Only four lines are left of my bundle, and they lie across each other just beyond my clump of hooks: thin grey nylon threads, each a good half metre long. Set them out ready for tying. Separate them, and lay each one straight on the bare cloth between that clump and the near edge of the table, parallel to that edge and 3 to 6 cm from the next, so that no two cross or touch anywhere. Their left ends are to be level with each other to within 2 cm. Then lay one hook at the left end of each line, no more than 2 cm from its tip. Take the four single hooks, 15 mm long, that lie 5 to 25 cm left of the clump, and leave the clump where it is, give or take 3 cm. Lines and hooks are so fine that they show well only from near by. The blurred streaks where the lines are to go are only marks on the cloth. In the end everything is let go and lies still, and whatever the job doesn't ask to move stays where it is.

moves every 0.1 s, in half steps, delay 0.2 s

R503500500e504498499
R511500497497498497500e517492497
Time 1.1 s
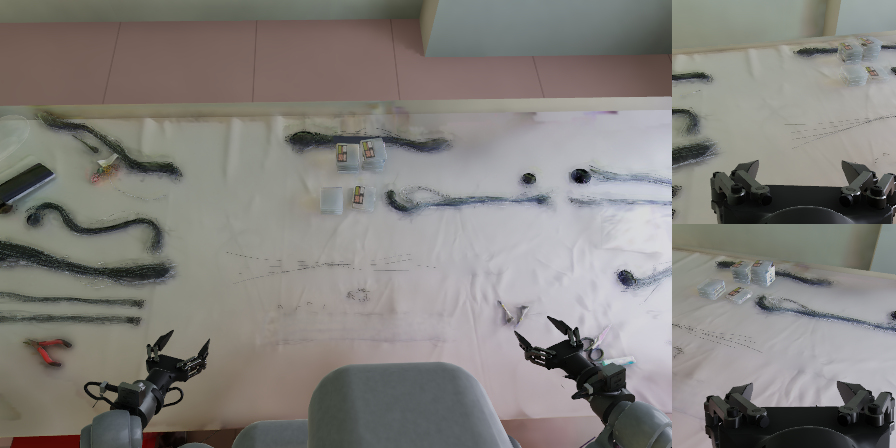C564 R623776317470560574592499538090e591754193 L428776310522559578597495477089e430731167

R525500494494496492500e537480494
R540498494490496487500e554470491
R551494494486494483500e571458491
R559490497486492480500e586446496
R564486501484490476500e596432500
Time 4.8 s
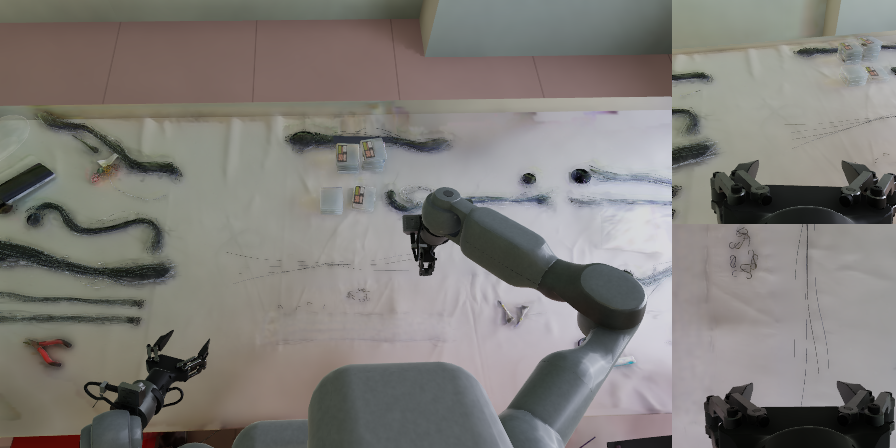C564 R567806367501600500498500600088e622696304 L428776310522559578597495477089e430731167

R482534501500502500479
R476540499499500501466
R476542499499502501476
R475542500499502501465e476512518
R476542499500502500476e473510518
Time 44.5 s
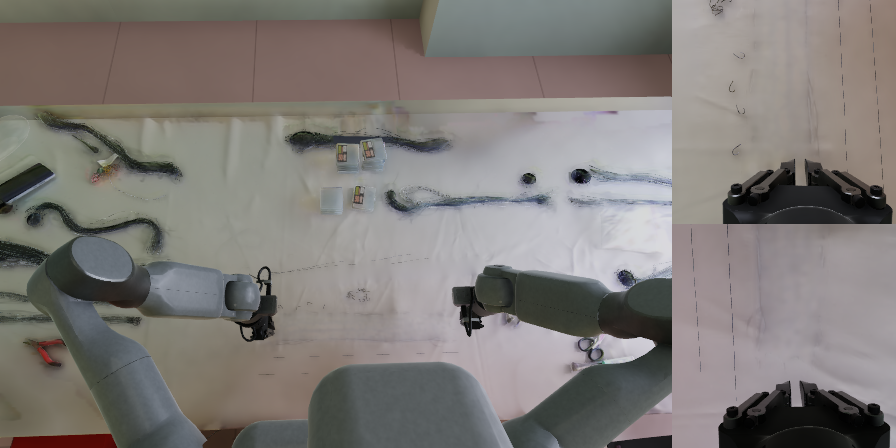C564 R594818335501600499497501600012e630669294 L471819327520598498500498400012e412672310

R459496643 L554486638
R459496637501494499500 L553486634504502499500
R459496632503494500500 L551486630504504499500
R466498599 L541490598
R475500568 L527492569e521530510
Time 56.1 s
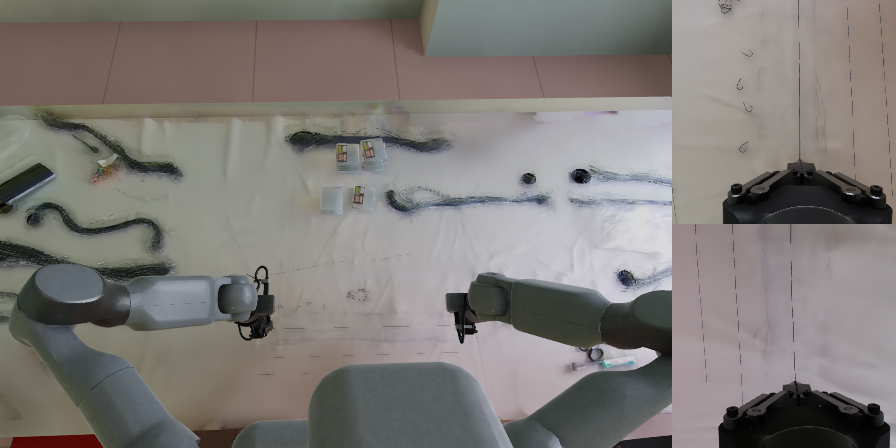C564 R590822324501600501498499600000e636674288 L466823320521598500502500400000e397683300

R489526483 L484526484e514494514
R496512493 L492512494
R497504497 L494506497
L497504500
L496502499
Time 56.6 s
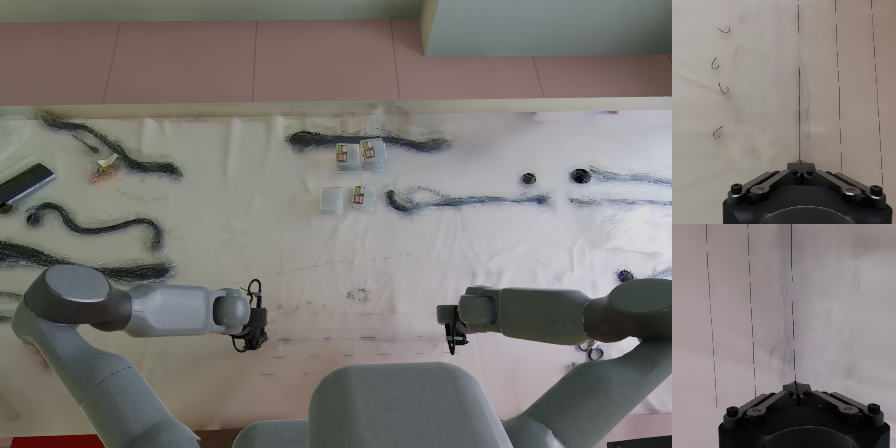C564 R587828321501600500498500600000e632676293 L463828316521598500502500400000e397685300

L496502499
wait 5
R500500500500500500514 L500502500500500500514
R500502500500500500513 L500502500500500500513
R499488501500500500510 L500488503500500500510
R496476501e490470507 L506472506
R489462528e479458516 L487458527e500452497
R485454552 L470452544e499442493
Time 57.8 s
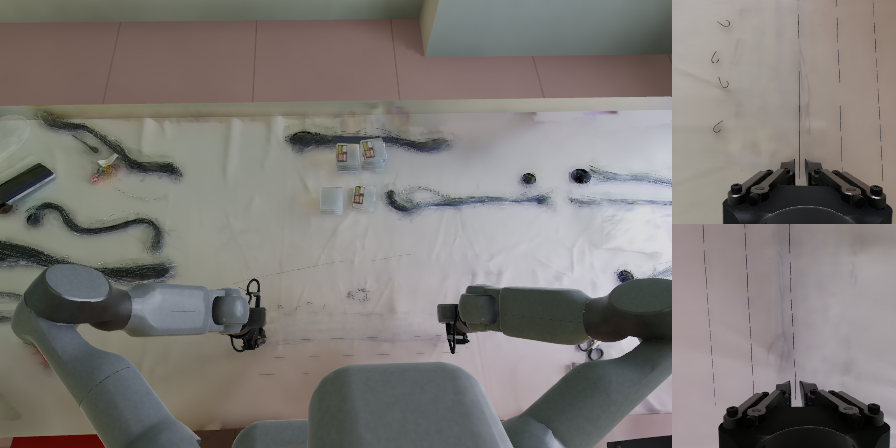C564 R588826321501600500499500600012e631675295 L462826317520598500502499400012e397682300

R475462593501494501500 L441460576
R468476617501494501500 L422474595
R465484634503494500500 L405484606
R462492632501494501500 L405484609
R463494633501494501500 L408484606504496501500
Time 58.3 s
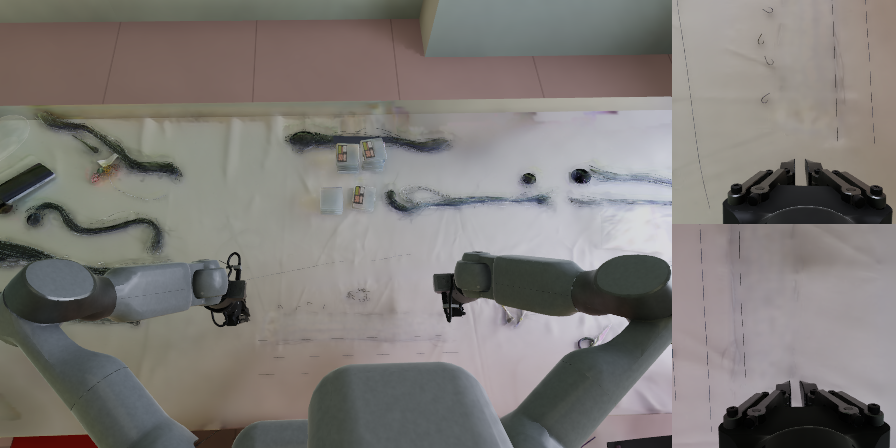C564 R583819343501600499496501600012e621670303 L447818334521598498502498400012e397674299

R463494633501494499500 L411486603
R463494625501494499500 L437490575
R461494619501494501500 L458492551
R470498586 L486496523
R479500558500496500500 L500498511
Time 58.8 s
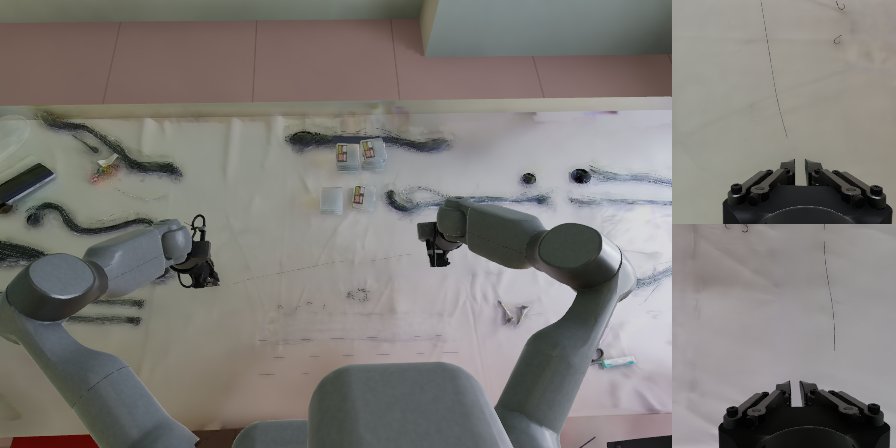C564 R576817376501600500492500600012e605674316 L427816354520598501504500400012e397674299

R486502523 L510498501
R489500509 L510498501
R490500499 L510498501
R492500497 L510498501
R492500497 L507498501
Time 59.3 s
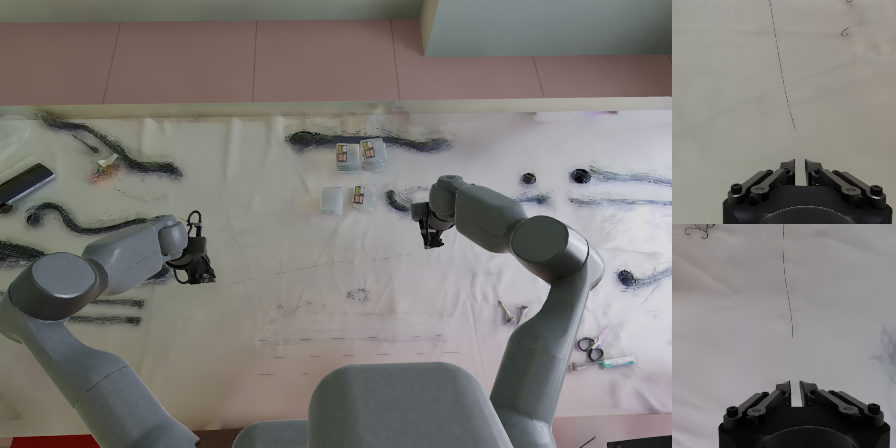C564 R574817382502600500491501600012e599678320 L427816355520598501504500400012e398674300

R494500497 L506500500
R496500499
hold
hold
hold
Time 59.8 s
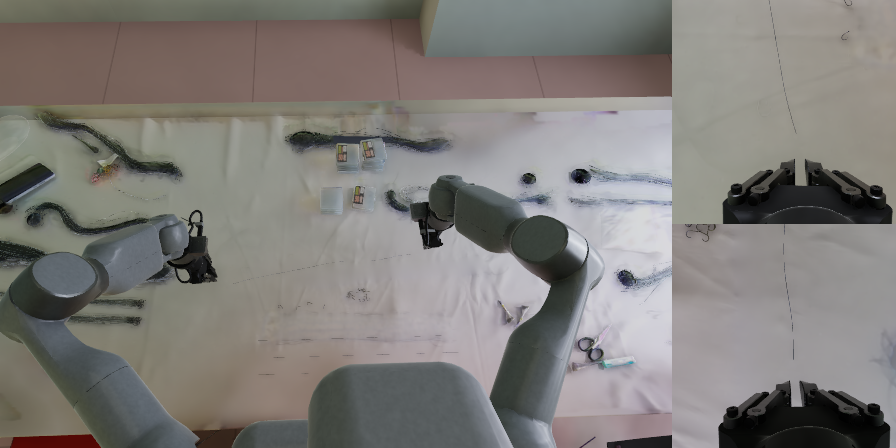C564 R574817382501600499491501600012e599678320 L427815355520598501504500400012e398675300

hold
R493506499 L508508503500496500500
R487512499 L518516504500490500500
R473526496 L538532507499478499500
R463538497503502500500 L551544511499468499500
R460544494 L552550510500470500500
R466542494 L545548508500474500500
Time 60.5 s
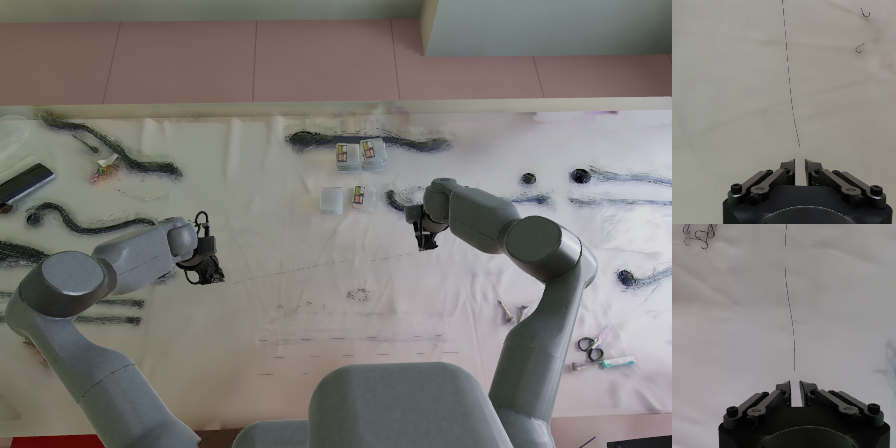C564 R569821381501600500491500600012e596680321 L435821357521598503518499402012e400679302

R482530499 L527534504500484500500
R492522500 L508522503500494500500
R500514503 L499514504
R500512503 L499512504
R501508504501500499496 L500508503500498500496
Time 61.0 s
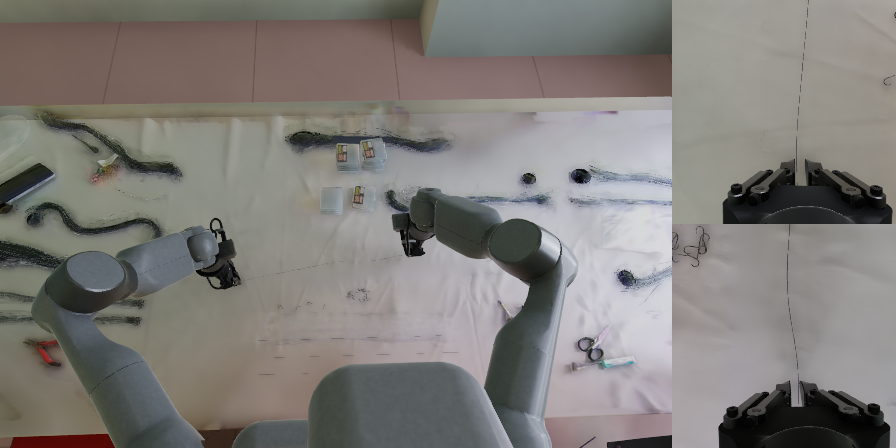C564 R564829380501600500491500600012e593686323 L441829357520598506530499405012e403686305

R500506503 L499506501
R500504503500500500489 L497508497500500500489
R503506503500500500491 L497508497500500500492
R504504501 L496506496
L496504496
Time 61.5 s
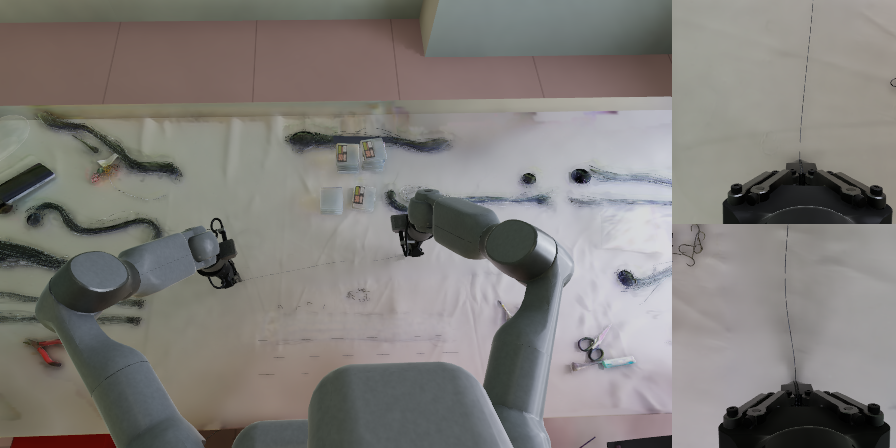C564 R564830380501600500491500600000e592687323 L442830358521598507530500405000e403687306

R503490497 L497492494
R503478494 L496480493
R504458490 L493460487
R508444489 L490448484
R508452491 L493458482
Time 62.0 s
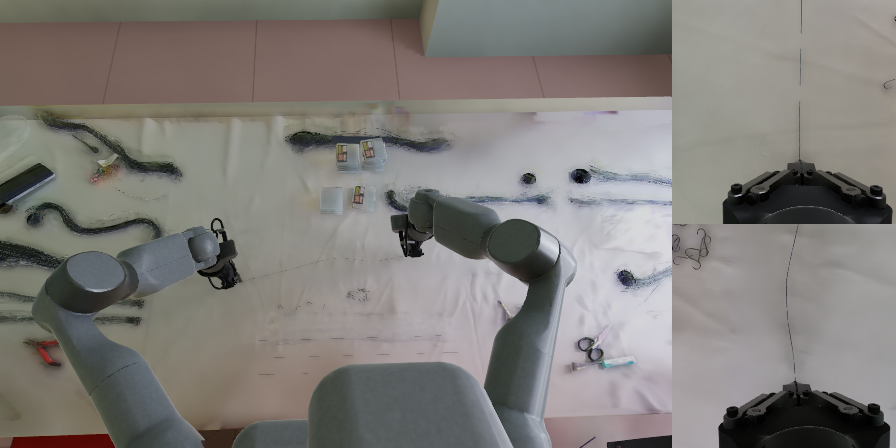C564 R563826378501600499491501600000e594684322 L442826357521598507530500405000e402685305

R508468494 L496474484
R508486494e517492491 L494490489
R508494497e513500496 L493498496
R503498500 L492500500
L492500500
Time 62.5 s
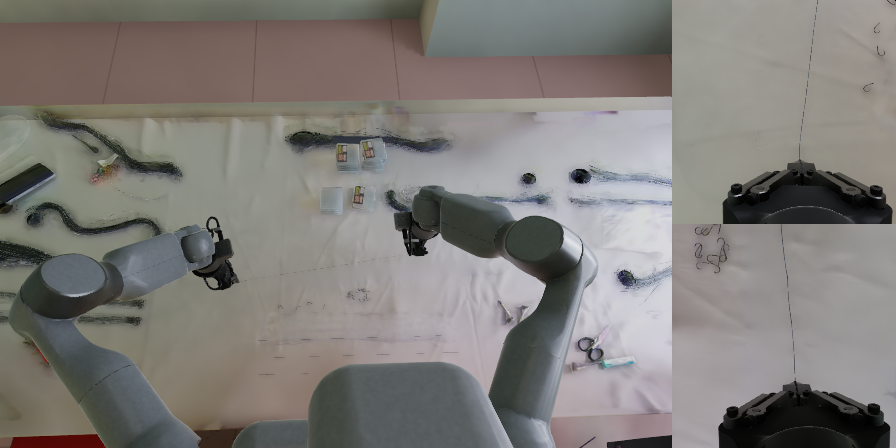C564 R564819377501600500491500600000e597678321 L442820354521598506530500405000e399679302

L493500499
R504500501 L494500500
R504500501 L496502499
R504500501
R504500501
R504500501
R504500501
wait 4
R506488486 L506488492
R508478472 L511478483
R523468441 L530468465500506500500
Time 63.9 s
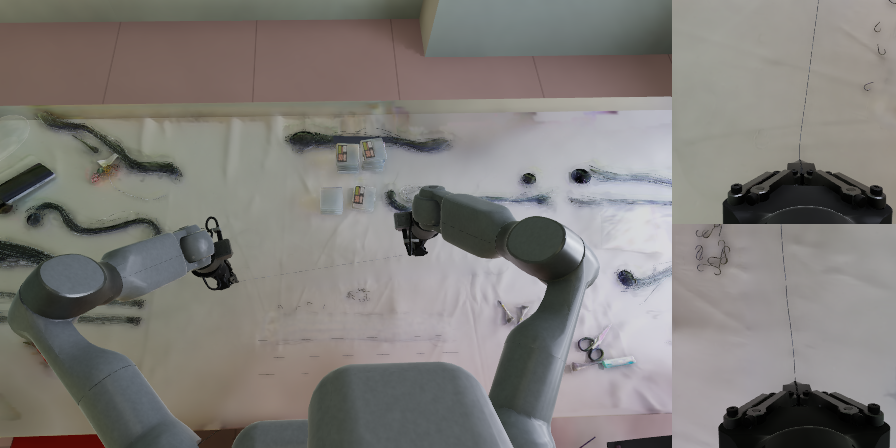C564 R564819375501600500491500600000e600677319 L442820353520598506530500405000e398678301

R534464412501502501500 L548466446499512499500
R549480385499506501500 L561480431499522499500
R554494378499508501500 L563496428499530499500
R555508380499508501500 L563508428499530499500
R552516388497508503500 L561514436499528499500e528492525
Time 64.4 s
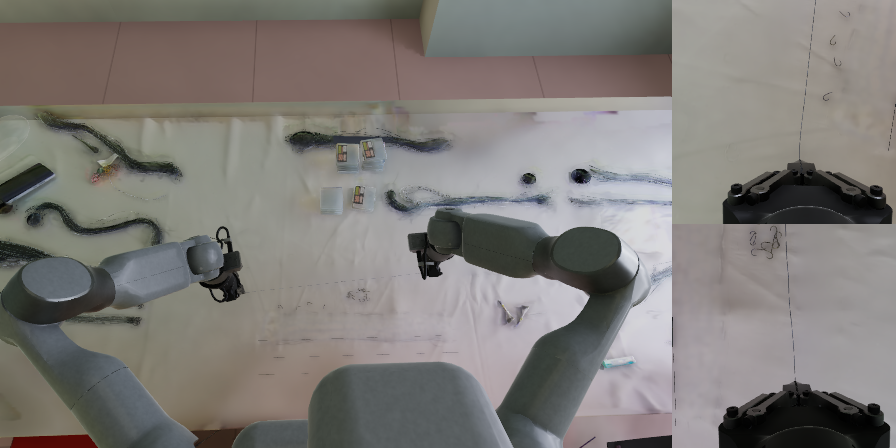C564 R574814355502600501494499600000e614670310 L451815340520598503518500402000e398674300

R541530414497506503500 L548528449499520499500e531506528
R532540436 L535540462499512499500
R523548455e504512499 L525548472
R523552460e494514508 L520550477
R520540472 L516536490
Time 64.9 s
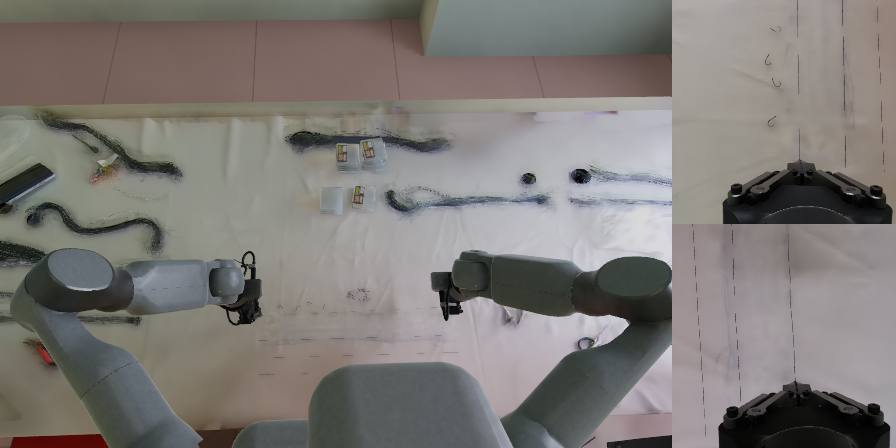C564 R584821336500600501498499600000e626671300 L460823329520598500503499400000e402676304

R514528483 L511522494
R510514493 L507508501
R507506496 L504502501
R506502500 L504500504
R506502500 L504500504
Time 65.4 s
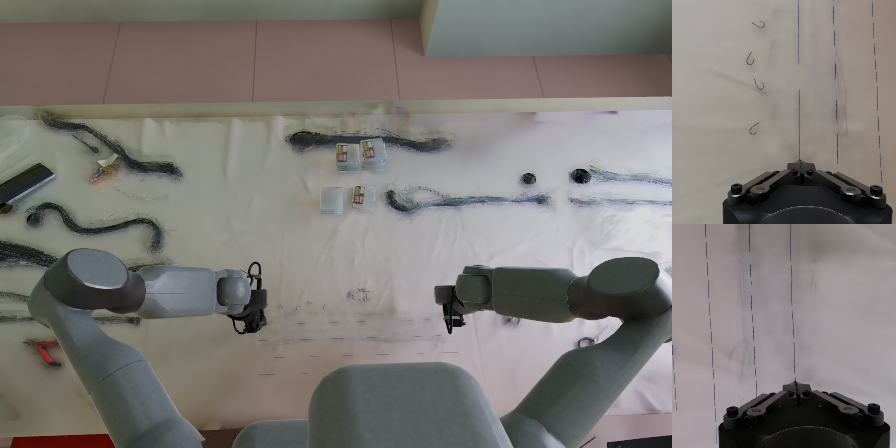C564 R586827332500600500498500600000e625673301 L462828327521598500503499400000e404681306

R506502500 L503500503
R506502500 L503500503
R506502500 L503498503
R506502500 L503498503
R506502500501500499514 L503500503500500500514
R506502500501500499513 L504500501500500500513
R501488499500500500510 L504488504501500499509
R492472506 L510476504
R499450507500500503511e503456486 L510464516500508503500
R507436507500500503510e506444477 L510458524501516507500
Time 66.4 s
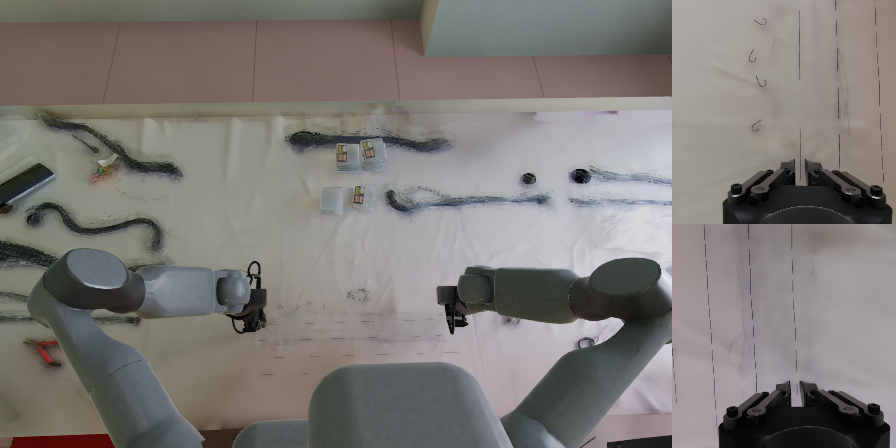C564 R588825332502600500498500600012e626671299 L461827328520598500503500400012e406679307

R521434507501500501527 L516470541504530513500
R527440507503500500522 L516486547504540516500
R531446503501500501535 L514496551504542518506
R530446501501498501524 L511498551504538518506e588480539
R531448503501500501534 L513500538504528513505
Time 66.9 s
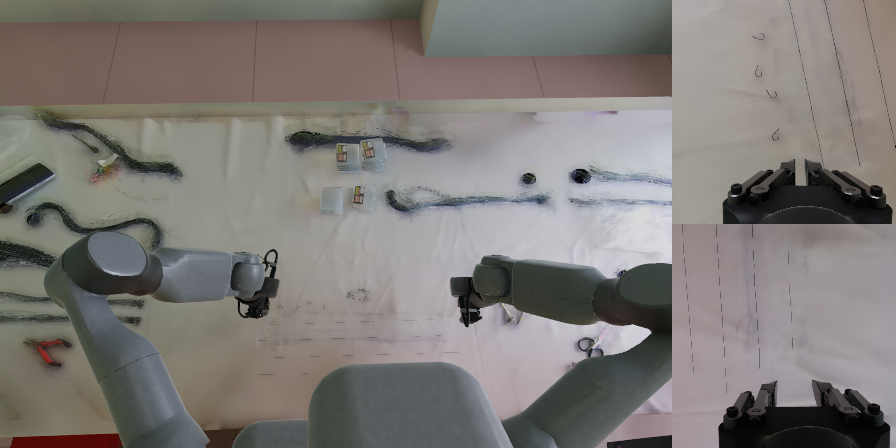C564 R595812332501600499498501600047e629661292 L463821337507600498476500403014e416673313

R528450503501500501523 L507498527503520508500
R521462504501500501521 L504500510500510503500
R511472503503500503511 L507498504
R500486500501500501506 L506498500
R494494500 L506498500
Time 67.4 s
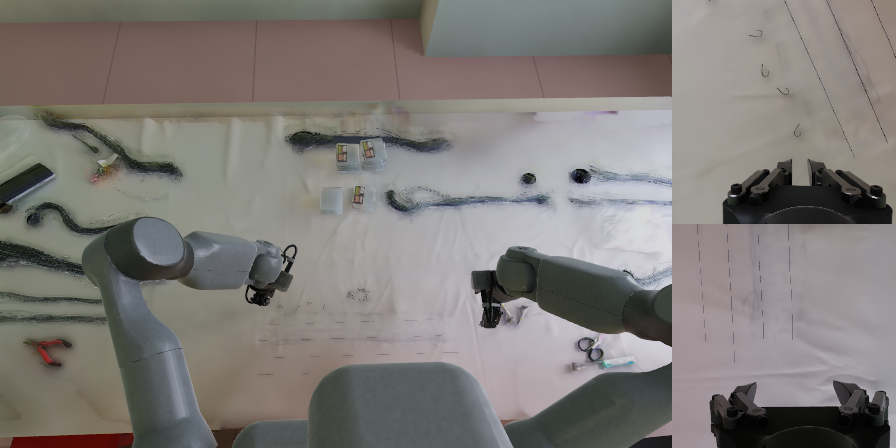C564 R603802333502600500498500600087e633655284 L464821343500600500462500408018e427671318

R492498500 L506498500e493506499
R492498500 L506498500e493506499
R492498500 L507500499
R492498500 L506500497
R492498500 L504500499
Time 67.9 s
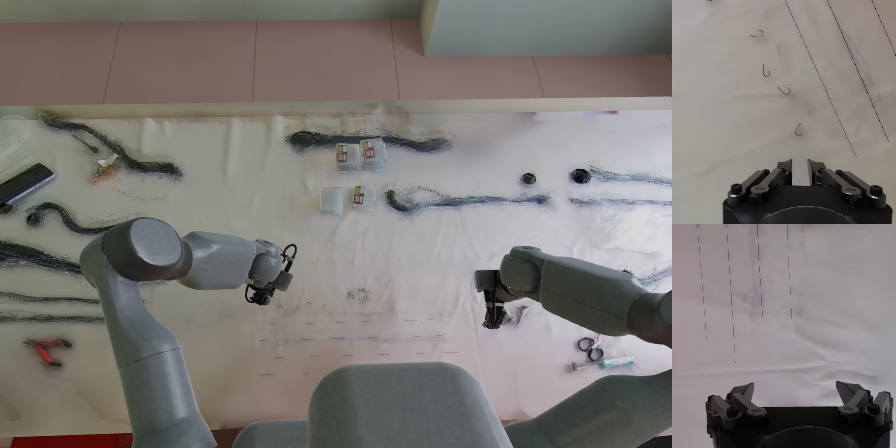C564 R604801332502600500499500600088e633654282 L464821343500600500461500408018e426671317

R494498500
hold
hold
hold
L507508499
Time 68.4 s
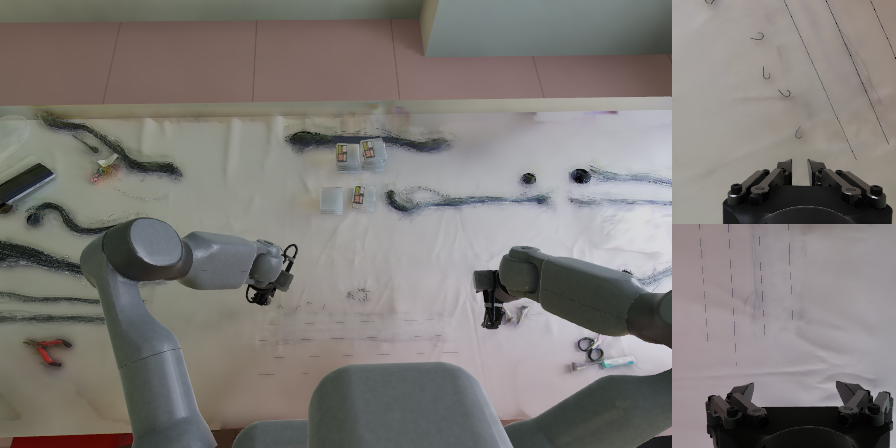C564 R603801332501600500498500600088e633654282 L464821343500600500461500408018e427673318

L514516494
L524530490500498500500
L530538490
L521532493
L510520499
L503510503
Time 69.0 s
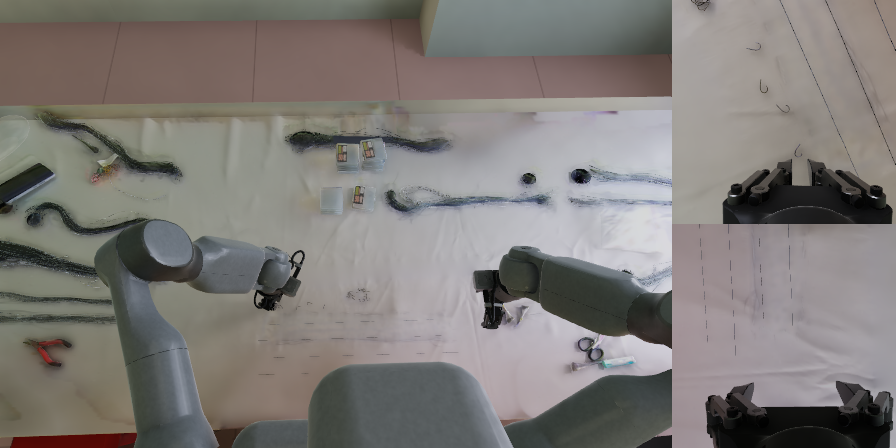C564 R603801332501600500498500600088e633654282 L469828340500600499462499408018e429677319

L503508503e493514499
L501506501e490514499
L500504500
L500504500500498500482
L500506500500498500482
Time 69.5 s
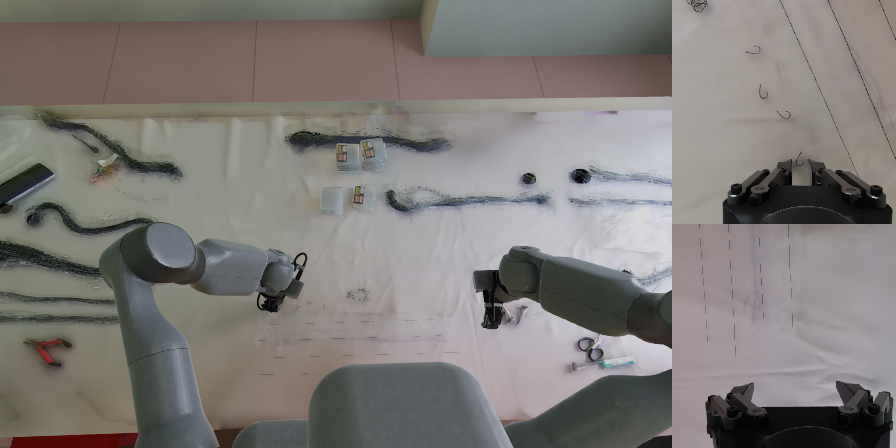C564 R603801332501600500498500600088e633654282 L470830341500600500462500407018e429680319

L499504499500500500490
L499502499500500500494
L497494497500500500494
L497486494500500500494
L497476492
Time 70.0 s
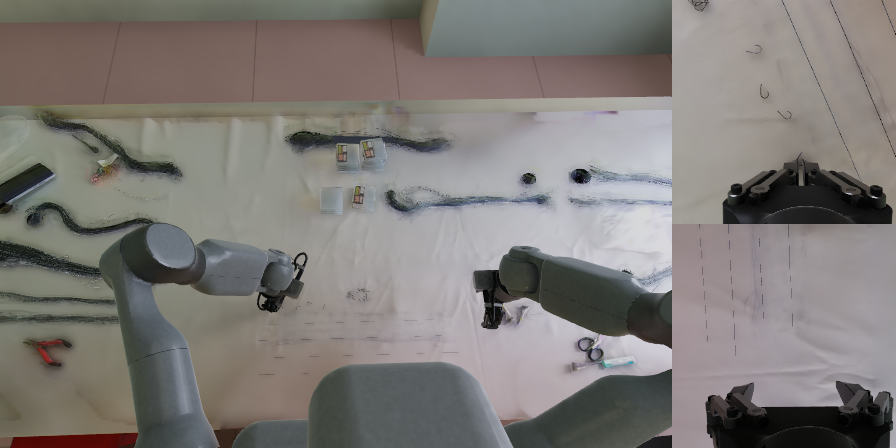C564 R603801332501600500498500600088e633654282 L470830340500600500463500407007e428680319

L496468493
L497472492
L496476493
L497488494
L499494499
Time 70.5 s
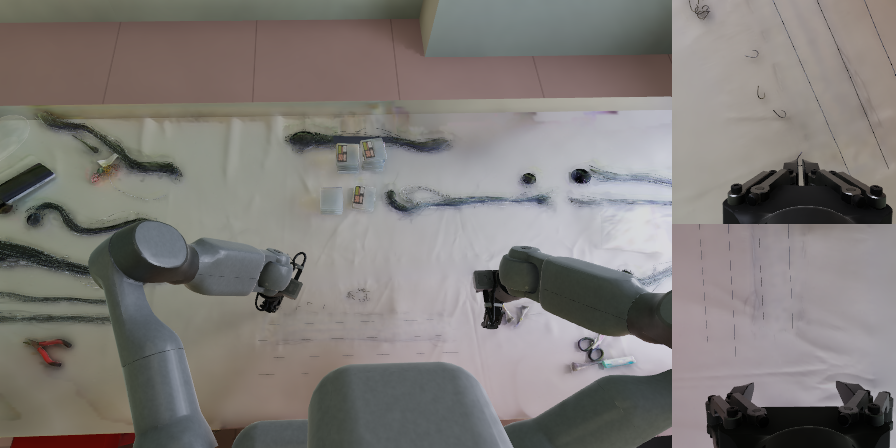C564 R603801332501600500498500600088e633654282 L469824338500600500462500407007e427676318

L499498499
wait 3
L491498483
L484498465500498500494
L472498424499494501494
L464496394499492501494
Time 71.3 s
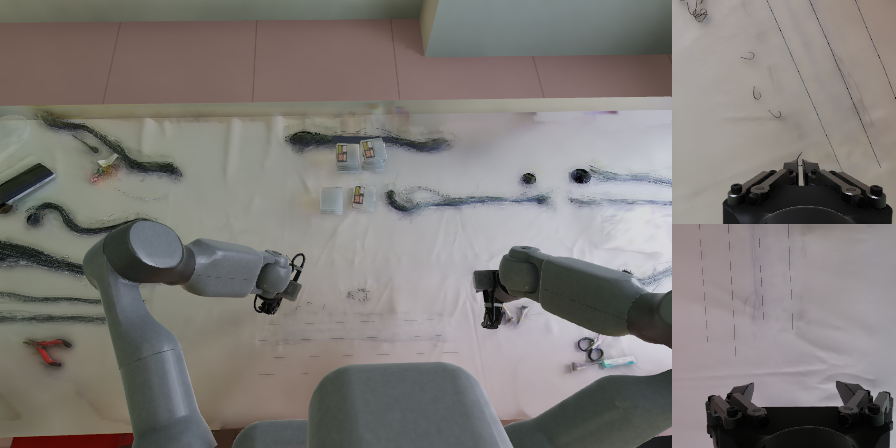C564 R603801332501600500498500600088e633654282 L468823335500600500463500407007e424674317

L460496370497492500494e460482477
L459496363499492499494e466482480
L459504374497494500494
L463514384494496500494
L476526417e503520506
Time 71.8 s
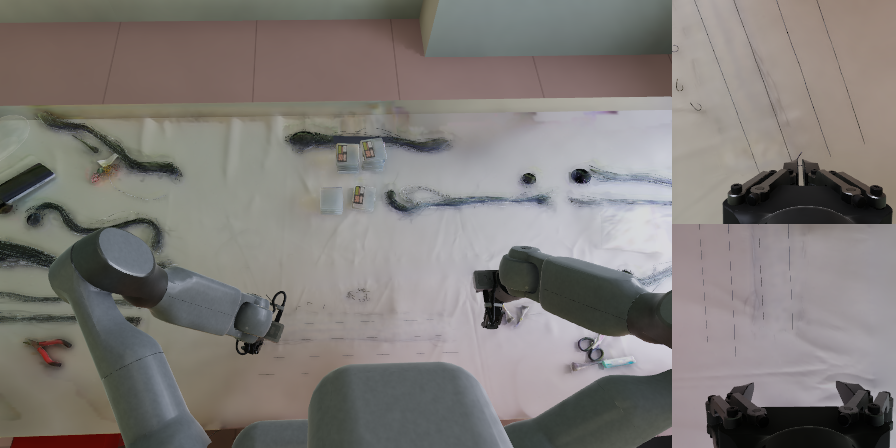C564 R603801332501600500498500600088e633654282 L457822307500600501471501404007e416673313

L483536441e527522518
L490528473
L494518486
L500508500503500500514e535494518
L501504501501500499513e545488523
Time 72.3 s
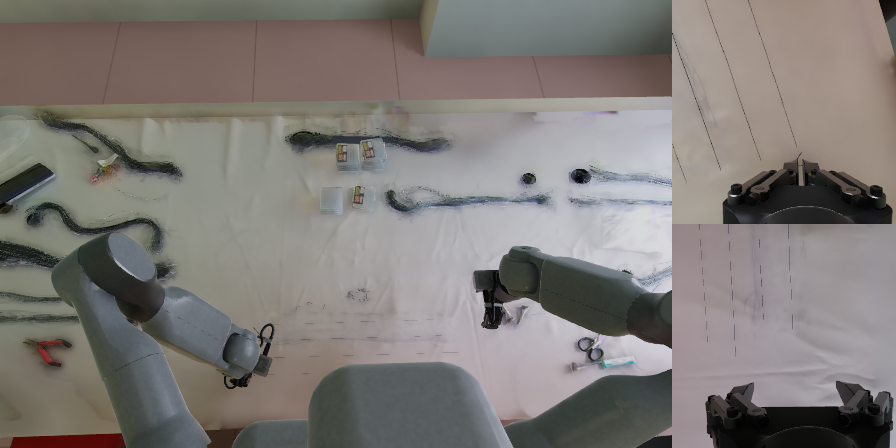C564 R603801332501600500498500600088e633654282 L454829295500600499472499404008e416676313

L499488501500500500509
L497478503
L510466518500490500500e524458504
L518462532500480500500e530450504
L535472564503470500500
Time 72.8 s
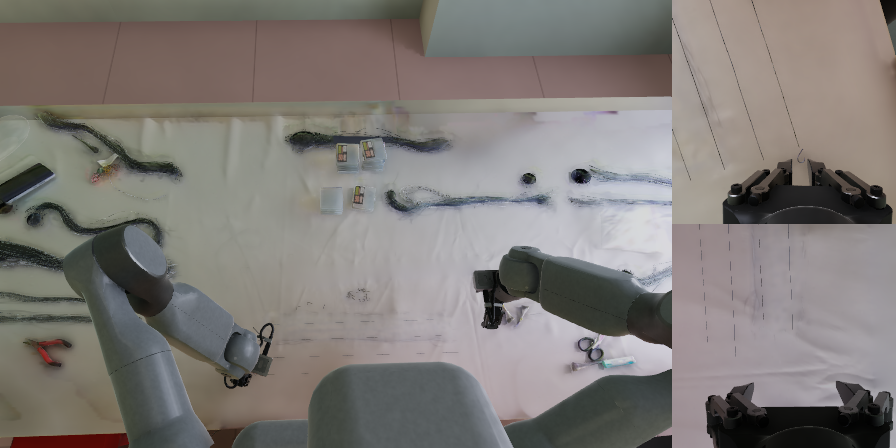C564 R603801332501600500498500600088e633654282 L454825295500600498477498403018e421672315

L550486578501458499500
L558496595503454500500
L557500596503452500500e540502517
L558500597503450497500e551500520
L555498603504452499500
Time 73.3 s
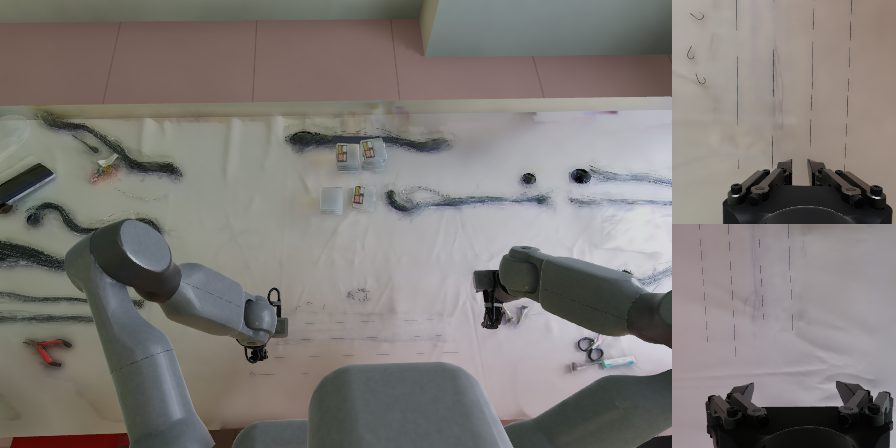C564 R603801332501600500498500600088e633654282 L465821312499600497515498401018e425669316

L550500597504454501500
L551500588503456500500e544514515
L540500565503468500500e545502514
L524500552504482501500
L511500525503492500500
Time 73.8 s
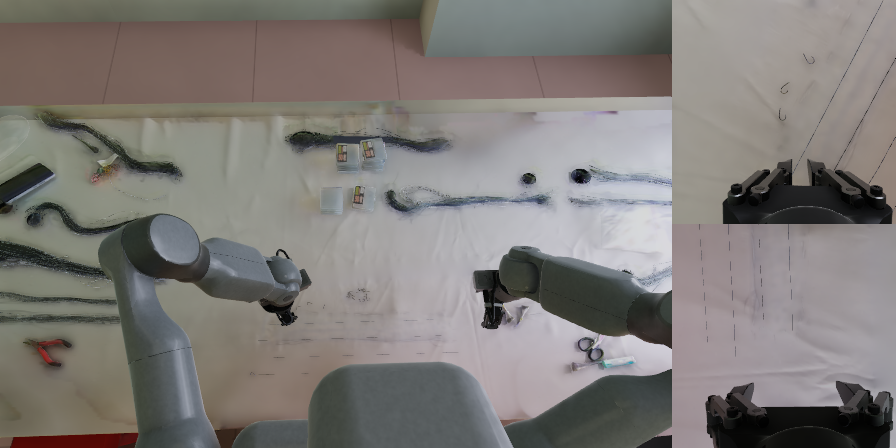C564 R603801332501600500498500600088e633654282 L478821332500600499552499415018e434671320

L506500508
hold
hold
hold
hold
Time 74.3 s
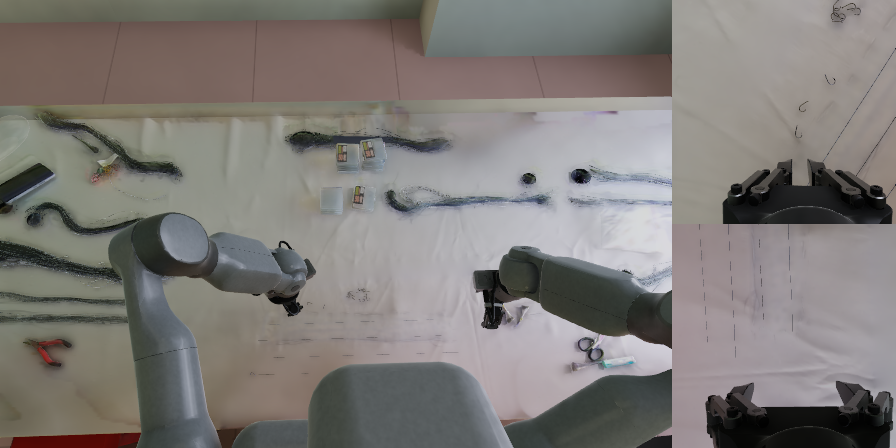C564 R603801332501600500498500600088e633654282 L479821335499600500555500417018e437672321

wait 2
L508508506
L513518510499498499500
L520530514
L523538517e534530511
L517530511e528524508
L504520507501498501500
L497514506
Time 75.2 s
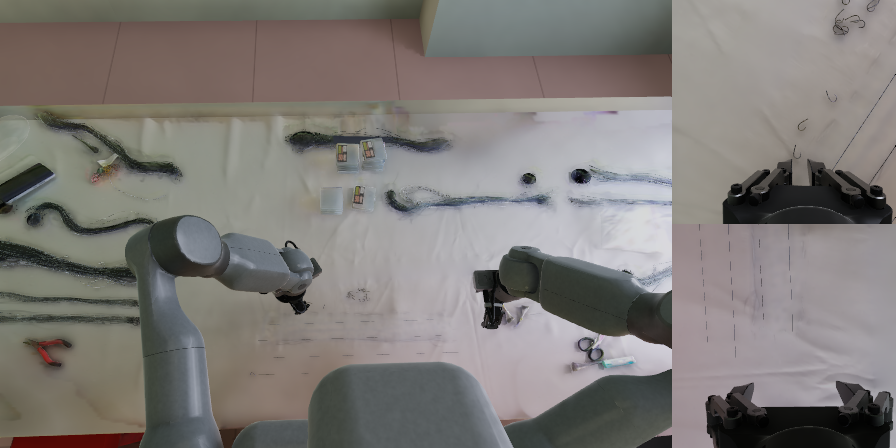C564 R603801332501600500498500600088e633654282 L484828338501600499556499417018e441677322

L499510501
L499506501
L499506501
L499506501500500500482
L497506500500500500482
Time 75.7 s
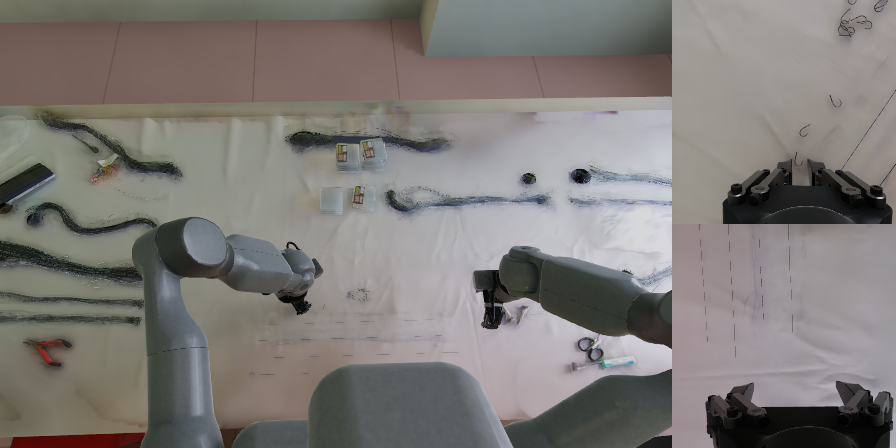C564 R603801332501600500498500600088e633654282 L484830338500600500557499418018e442679323

L497504497500502500491
L496502499500502500494
L494494497500500500494
L493486496500500500494
L492476494
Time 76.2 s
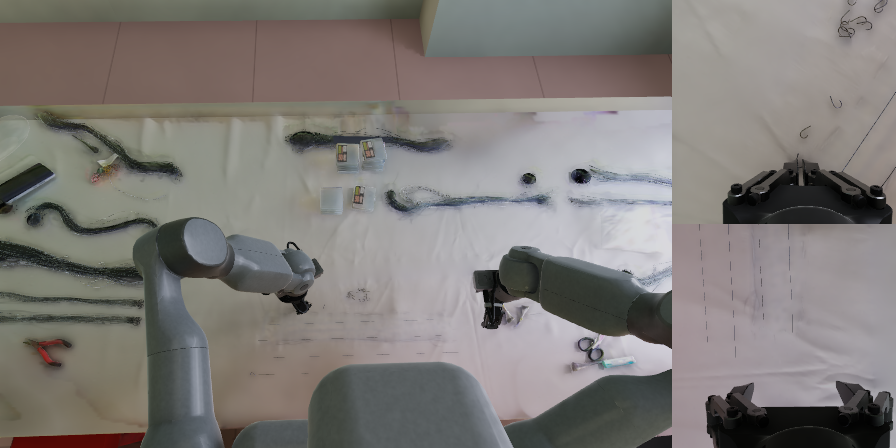C564 R603801332501600500498500600088e633654282 L484830338501600500556499417007e441678322

L490470493
L490474493
L493478493
L494488497
L496496499
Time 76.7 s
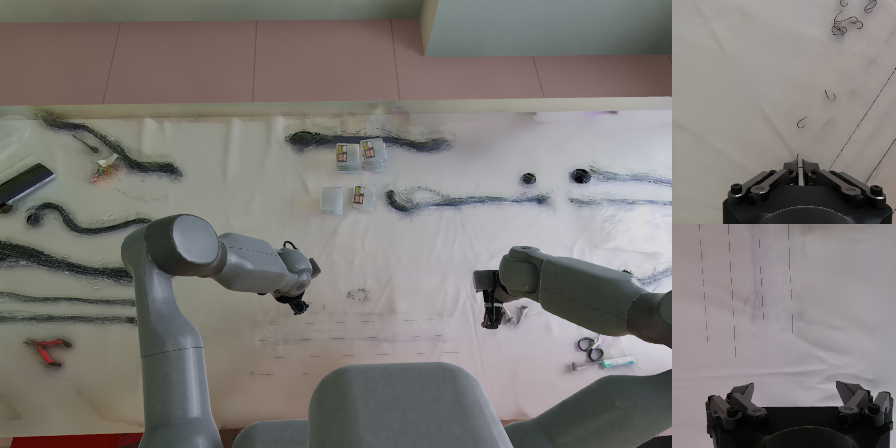C564 R603801332501600500498500600088e633654282 L482824336501600500556499417007e439674322

hold
Le508494500
Le508494500
hold
hold
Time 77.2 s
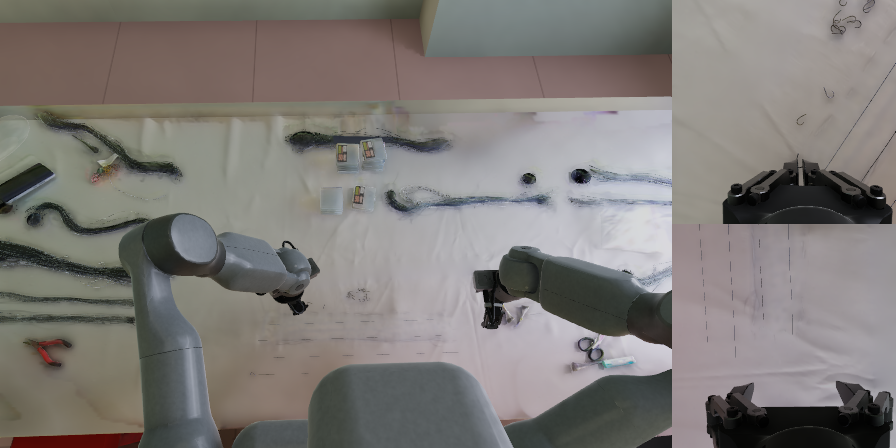C564 R603801332501600500498500600088e633654282 L482823336501600500557499417007e439672321

hold
L487498487500506500494
L477498475500512500494
L450498442499524501494
L431496420499534501494
L418496401497538503494
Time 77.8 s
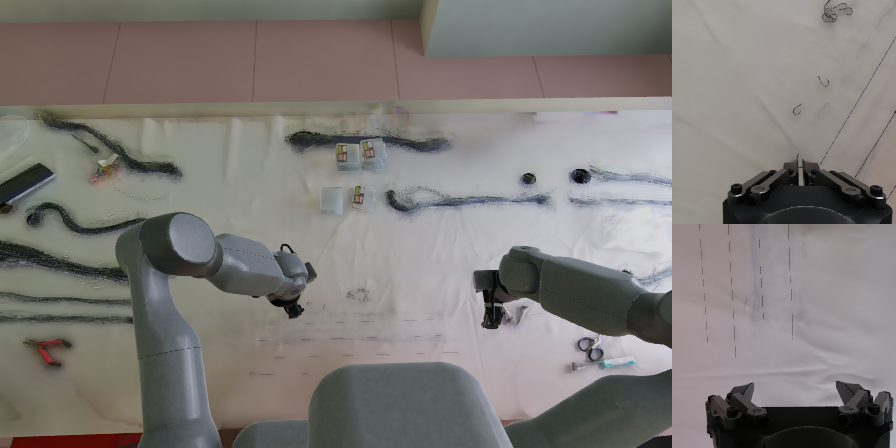C564 R603801332501600500498500600088e633654282 L477823332501600501547500412007e437670320

L416496397499538501494
L422506403497530500494
L429516410496522501494
L452526438499512501494
L467534456e470536499
